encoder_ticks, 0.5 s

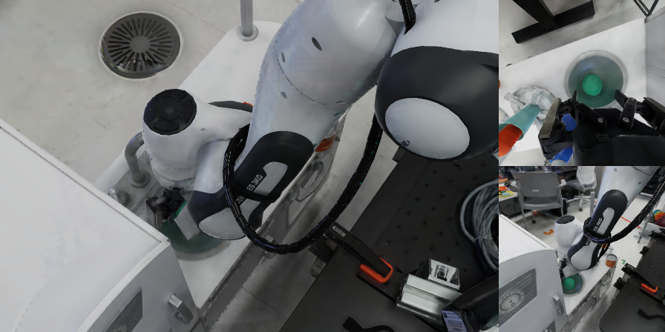R joints 8 77 7 -83 -21 159 43, 598 177 31, 0 1 -100, 24 97 1, 87. Camera 277 413 1077, 25 -31 -92, -78 -62 0
2135,2928,2132,1103,1807,3857,2537,87

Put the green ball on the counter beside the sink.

2141,2932,2127,1114,1809,3848,2535,87
